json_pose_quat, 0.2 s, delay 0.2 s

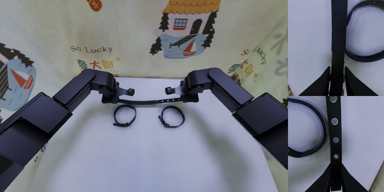R 523 -169 71, 10 0 -99, 99 1 10, 16. L 519 175 63, 8 0 -100, -100 2 -8, 26. Base. Camera 217 23 631, 50 1 -87, 0 -100 -1
{"right": {"position": [0.523, -0.169, 0.071], "rotation": [0.036, 0.702, 0.711, 0.037], "gripper": 0.016}, "left": {"position": [0.519, 0.175, 0.063], "rotation": [0.028, -0.700, 0.713, -0.028], "gripper": 0.026}, "base": [0.000, 0.000, 0.000]}

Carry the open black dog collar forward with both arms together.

{"right": {"position": [0.486, -0.179, 0.075], "rotation": [0.038, 0.701, 0.711, 0.042], "gripper": 0.009}, "left": {"position": [0.475, 0.168, 0.065], "rotation": [0.033, -0.702, 0.710, -0.031], "gripper": 0.019}}
